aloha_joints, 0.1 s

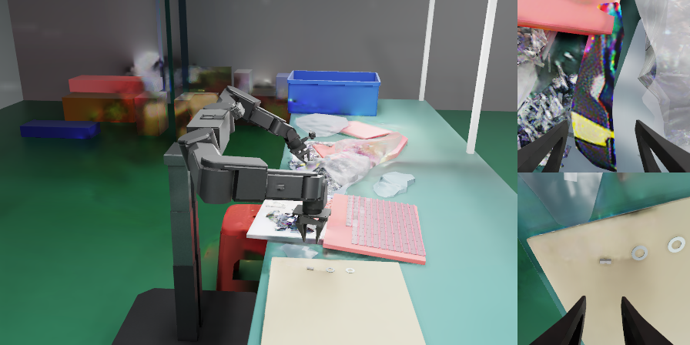R joints -106 73 114 -93 -82 55 75, 470 -411 120, 0 0 -100, 97 -26 0, 35. L joints 93 -91 -116 108 100 37 -31, 464 535 43, 48 19 -86, 37 -93 0, 67. Torso joints 120. Base. Camera 419 -1745 811, -7 94 -34, 100 8 0
[1.620, -1.584, -2.026, 1.884, 1.748, 0.641, -0.546, 0.67, -1.851, 1.280, 1.982, -1.631, -1.430, 0.963, 1.313, 0.35, 0.120, 0.000, 0.000, 0.000]

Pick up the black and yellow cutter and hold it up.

[1.619, -1.576, -2.027, 1.884, 1.753, 0.645, -0.539, 0.67, -1.851, 1.280, 1.982, -1.631, -1.430, 0.963, 1.313, 0.36, 0.120, 0.000, 0.000, 0.000]
